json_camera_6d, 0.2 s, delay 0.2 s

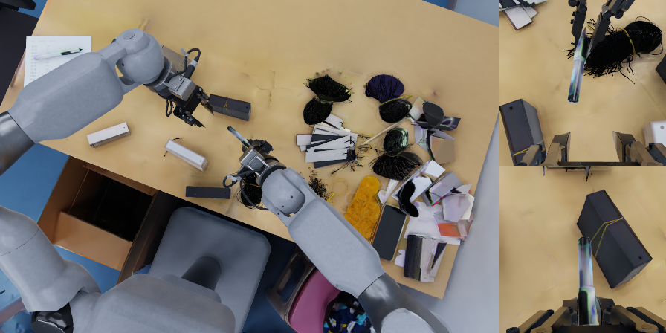R -10 -66 1016, -28 -40 87, 64 -75 -14, 15. L -115 -127 969, 36 31 88, -53 85 -8, 39. Camera 1137, 0 -10 -99
{"right": {"position": [-0.010, -0.066, 1.016], "rotation": [-0.711, -0.520, -0.473, 0.643, -0.753, -0.138], "gripper": 0.015}, "left": {"position": [-0.115, -0.127, 0.969], "rotation": [0.771, 0.435, -0.465, -0.528, 0.845, -0.085], "gripper": 0.039}}

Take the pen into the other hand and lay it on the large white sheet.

{"right": {"position": [-0.064, -0.090, 1.010], "rotation": [-0.781, -0.383, -0.493, 0.511, -0.846, -0.152], "gripper": 0.000}, "left": {"position": [-0.115, -0.127, 0.970], "rotation": [0.771, 0.434, -0.467, -0.528, 0.845, -0.085], "gripper": 0.040}}
